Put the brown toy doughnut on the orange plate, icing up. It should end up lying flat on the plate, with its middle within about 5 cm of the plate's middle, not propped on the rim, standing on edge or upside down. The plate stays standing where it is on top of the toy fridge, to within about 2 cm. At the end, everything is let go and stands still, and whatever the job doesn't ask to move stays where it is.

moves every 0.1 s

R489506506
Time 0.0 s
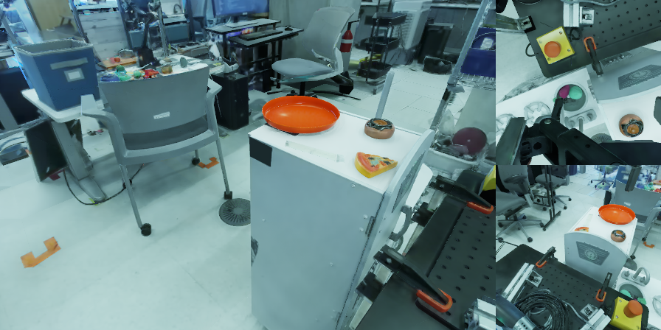C534 R610513358502600494409499458088e654422252

R479512512501500500500
R468519519
R460523523
R456525526501501501500
R466517521
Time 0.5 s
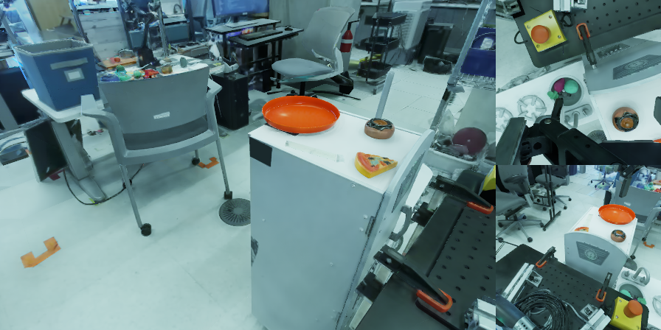C534 R601520363502600496410500456088e649419261

R467517522
R466517523
R461520525
R466517522
R465520522501502501500
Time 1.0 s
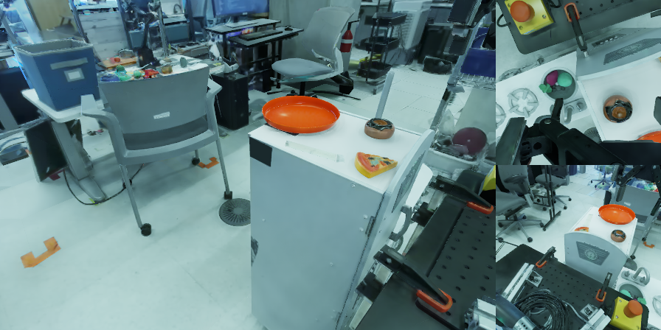C534 R590527370502600497410500456088e641417273

R463523523
R460526524
R466521520
R467524521
R467527522501501502500
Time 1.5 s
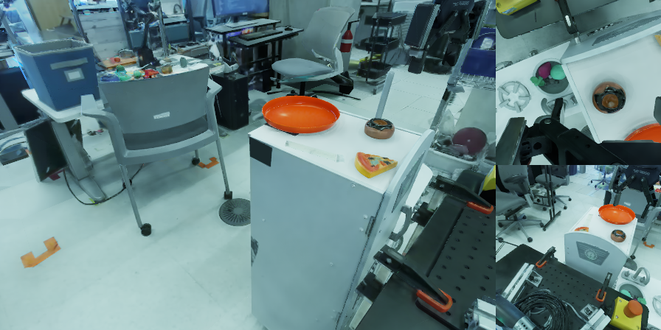C534 R580536376502600498410501457088e633417284

R466530522
R470526519
R474525516
R478523514
R480521512
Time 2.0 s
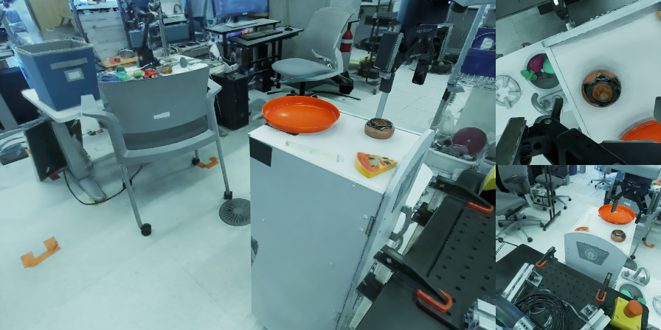C534 R573546380502600498410501456088e625419294

R482518510501502502500
R484515509501502502500
R487509507
R489507506
R490507505
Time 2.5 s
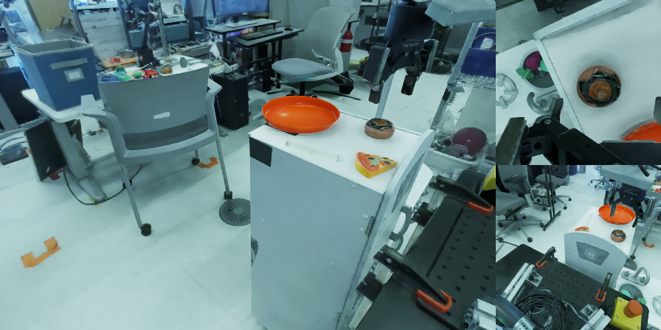C534 R570551382502600499410501456088e622421298

R491508504
R491509504
R491509504
R491507503
R491504503
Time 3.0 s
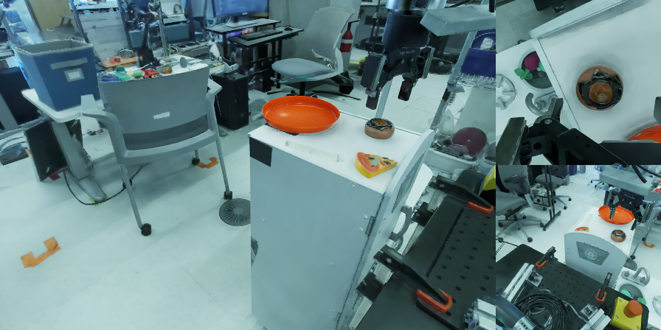C534 R570555382502600499410501456088e620422300

R492501503
R492500503
R492499503
R492499503
R493499503
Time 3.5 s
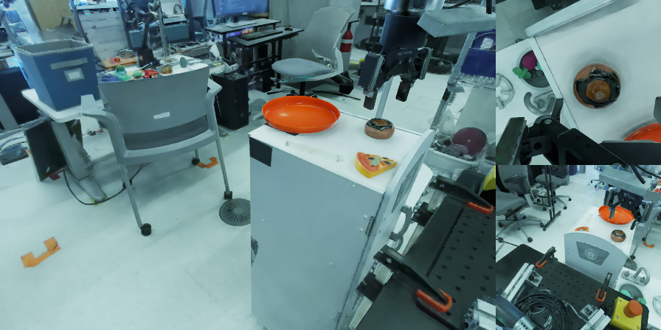C534 R569555383501600499410500457088e620422301

R496500502
R498501501
hold
hold
hold
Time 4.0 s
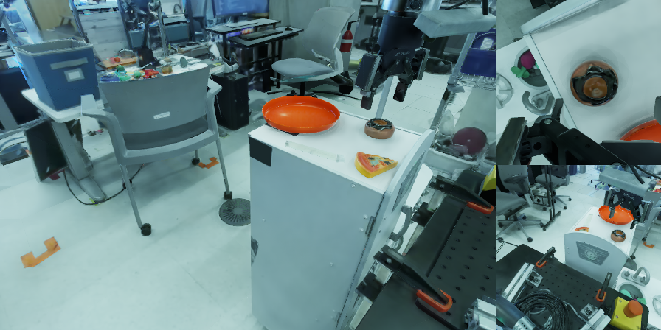C534 R568555383500600499409500458088e619422301

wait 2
R505509500
R509517500
R510519500
R510522499
R510521499
R509518498
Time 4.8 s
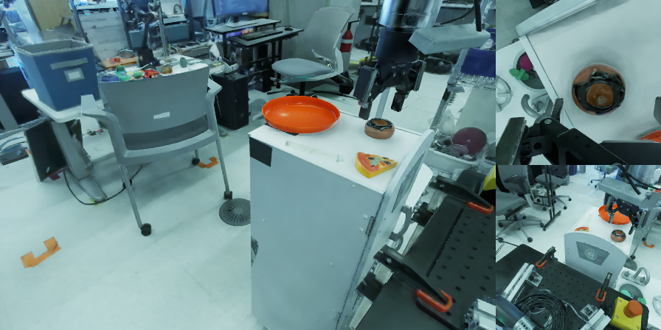C534 R568561384500600499409500459088e617424304

R509516498
R508513498
R508509498
R508509498
R508509498
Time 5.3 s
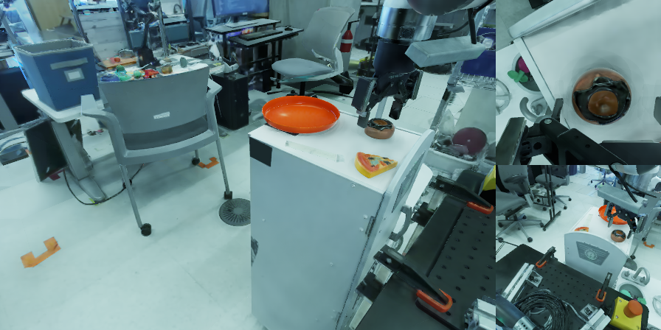C534 R568565384500600499409500459088e616425306

R508510498
R508508498
R508506498
R508503498
R507501498
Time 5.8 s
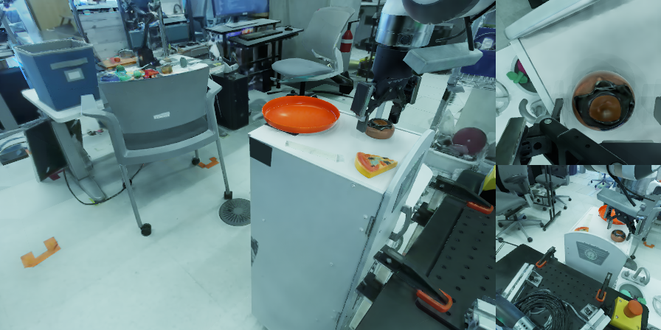C534 R569568384500600499409500459088e615426308

R507501498
R507500498
R507500498
R505500498
R503499498
R501498498
